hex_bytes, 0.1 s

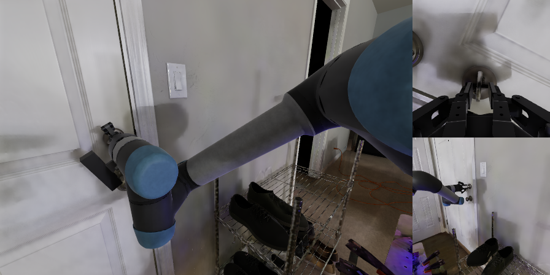R -270 118 445, -64 1 77, -34 -90 -28, 24. Camera 466, -1 26 97, 100 4 0

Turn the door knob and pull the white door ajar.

800800800800800800AC1
